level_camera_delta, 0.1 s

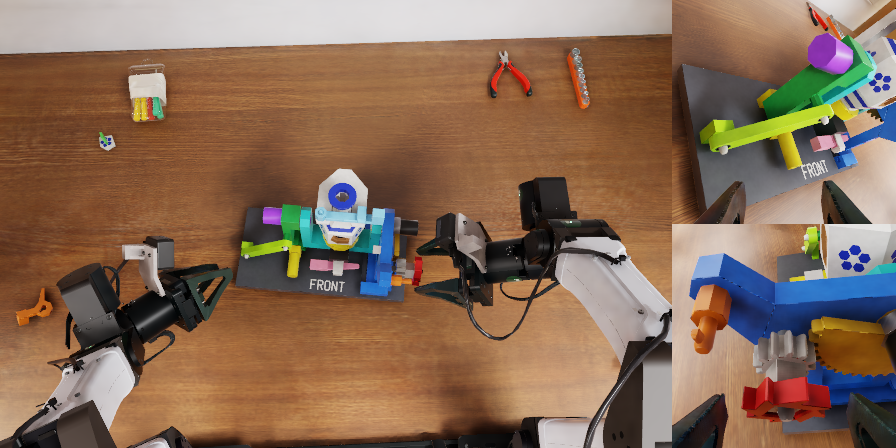R 134 777 232, -86 50 4, 12 14 98, 60. L -169 804 234, 72 33 62, 63 -68 -37, 38. Camera 906, 1 93 36, 100 -1 0

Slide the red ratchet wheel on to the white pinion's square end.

R497500499498500500501 L500500500500500500501
